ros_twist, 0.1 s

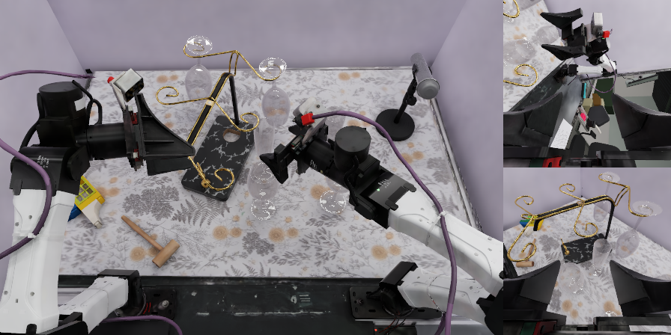R 274 -41 279, 67 73 -15, 74 -67 2, 91. L 161 126 411, 23 -96 -17, -31 -24 92, 91. Camera -190 3 940, 52 2 -85, 0 -100 -2

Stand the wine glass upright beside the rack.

finished: true
